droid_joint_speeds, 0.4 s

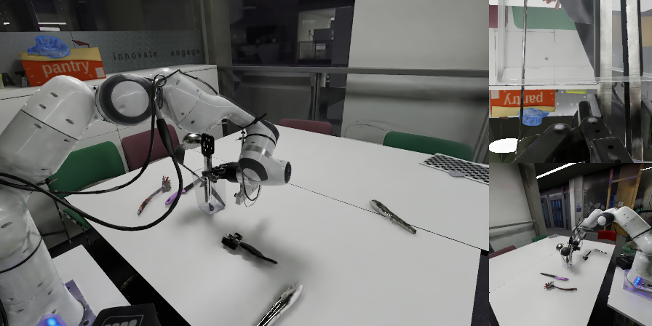R joints -4 47 -15 -90 71 75 -145, 592 92 190, -19 96 -20, -98 -19 -3, 29. Camera 33 -653 643, 65 63 -42, 68 -73 -5

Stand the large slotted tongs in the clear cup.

[-0.01, 0.02, 0.01, 0.02, 0.00, -0.01, 0.00, 0.92]
